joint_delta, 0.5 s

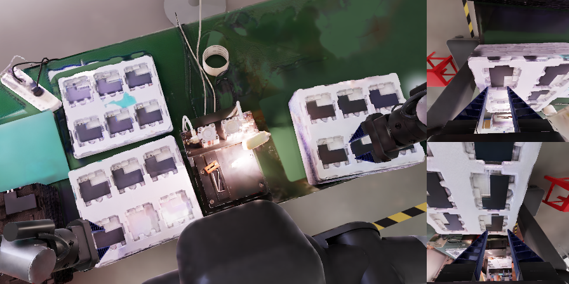R joints 22 -76 -30 -102 -100 89 2, 219 -441 162, 3 26 -96, -100 7 -1, 46. L joints -7 113 -32 -135 102 38 -32, 206 281 127, 1 -26 -97, 100 4 1, 45. Camera 129 -1 1085, 24 -8 -97, -31 -95 0

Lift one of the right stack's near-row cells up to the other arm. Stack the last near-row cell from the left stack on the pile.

R507497500500499500511499 L500500500500500500500499
